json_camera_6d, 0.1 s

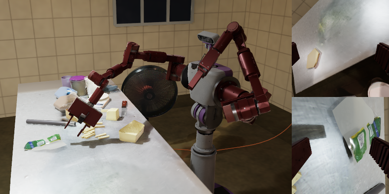R -384 175 1622, -57 82 0, -80 -55 -24, 71. L 191 -48 1285, -58 81 0, 12 9 99, 92. Base. Camera 789, 0 -94 -34
{"right": {"position": [-0.384, 0.175, 1.622], "rotation": [0.198, 0.136, -0.971, -0.797, -0.555, -0.240], "gripper": 0.071}, "left": {"position": [0.191, -0.048, 1.285], "rotation": [-0.802, -0.578, 0.149, 0.119, 0.089, 0.989], "gripper": 0.092}, "base": [0.000, 0.000, 0.000]}

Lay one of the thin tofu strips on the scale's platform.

{"right": {"position": [-0.355, 0.181, 1.626], "rotation": [-0.029, 0.063, -0.998, -0.862, -0.507, -0.007], "gripper": 0.072}, "left": {"position": [0.191, -0.048, 1.285], "rotation": [-0.803, -0.577, 0.149, 0.120, 0.089, 0.989], "gripper": 0.092}, "base": [0.000, 0.000, 0.000]}
